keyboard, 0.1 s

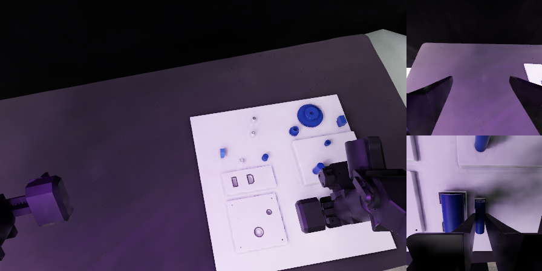R 268 713 141, -1 99 11, 98 -1 17, 12. L -286 487 137, -14 68 72, 98 -3 21, 86. Camera 754, -1 91 41, 100 1 0

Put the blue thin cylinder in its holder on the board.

R> d1 f2 x12
